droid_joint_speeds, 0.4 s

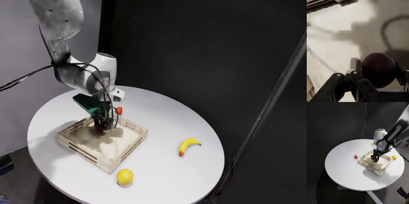R joints -4 44 6 -108 -13 151 17, 620 27 58, 0 -3 -100, 8 100 -3, 55. Camera 138 -512 612, 76 47 -45, 61 -76 22

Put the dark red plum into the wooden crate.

[0.02, 0.09, -0.02, 0.05, -0.02, 0.04, 0.02, 0.83]
